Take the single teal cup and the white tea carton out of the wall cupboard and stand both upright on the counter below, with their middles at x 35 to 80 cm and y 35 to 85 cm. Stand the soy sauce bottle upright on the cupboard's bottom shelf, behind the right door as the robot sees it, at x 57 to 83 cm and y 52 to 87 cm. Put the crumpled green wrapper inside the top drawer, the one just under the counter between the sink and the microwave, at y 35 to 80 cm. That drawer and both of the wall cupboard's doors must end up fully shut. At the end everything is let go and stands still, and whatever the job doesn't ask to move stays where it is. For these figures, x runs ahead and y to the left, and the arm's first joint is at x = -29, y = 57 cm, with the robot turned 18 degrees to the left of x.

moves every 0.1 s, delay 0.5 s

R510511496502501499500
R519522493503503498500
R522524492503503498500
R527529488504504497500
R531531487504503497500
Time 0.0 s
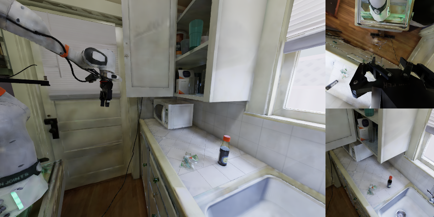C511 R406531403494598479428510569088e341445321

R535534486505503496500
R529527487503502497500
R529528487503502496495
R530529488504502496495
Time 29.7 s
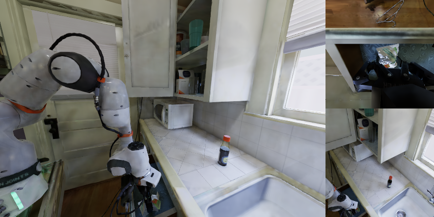C511 R481648352515599505465501594066e429486341

R497499500
R497499500
R497499499
R497499499
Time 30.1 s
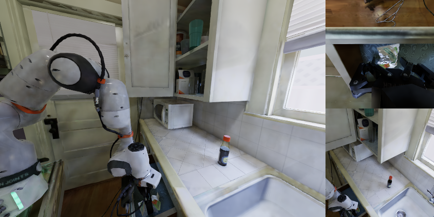C511 R481648352515599505465500594089e430487341

R498499499
R498499499
hold
hold
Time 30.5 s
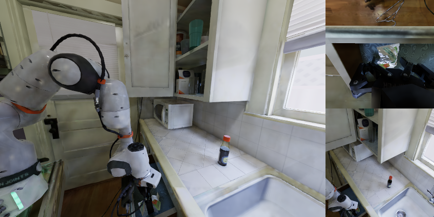C511 R481648353515599505464501593089e430487341

hold
R500498501
R500498501
hold
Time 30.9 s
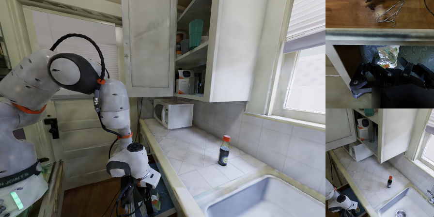C511 R481649352515599505464501593089e430487340

hold
hold
hold
hold
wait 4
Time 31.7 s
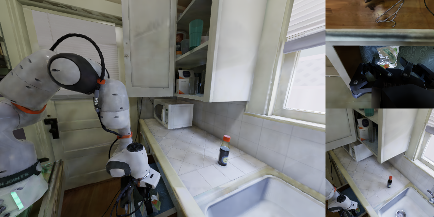C511 R481648352515599505464501593089e430487340

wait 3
R499483500
R498466499
R495444498
R492427498
R483419494500500503500
R475416489499500504500
R464436481499500504500
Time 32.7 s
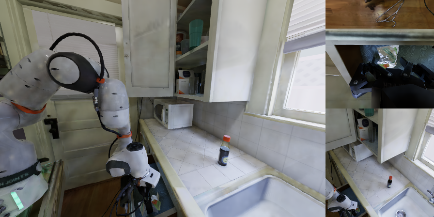C511 R481647352516599505464501593089e429484340

R456456475498501505500
R451474470498500505500
R462488476498500505500
R464494476499499504500
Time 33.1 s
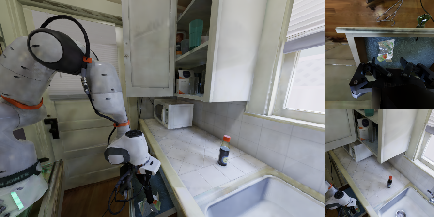C511 R481629352516598506464501593089e419471339

R465497476499498504500
R462498473499498504500
R470497479499498503500
R473505481499498503500
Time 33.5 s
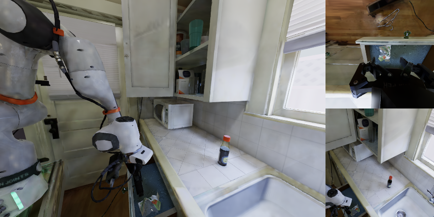C511 R470616347513599504465500594089e405458337

R475514482499498502500
R474521481499498502500
R484533486
R494544491
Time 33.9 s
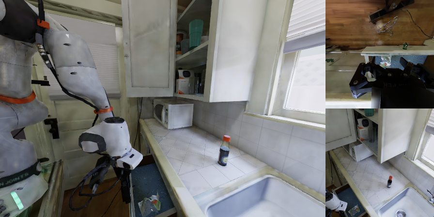C511 R459616340509600503466500594089e401455334

R503554497
R507546499
R521543504
R533538507
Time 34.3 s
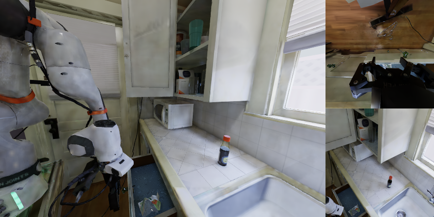C511 R449618334505600502466500594089e401455332

R542528510
R544521512
R543515512500498498500
R542512512
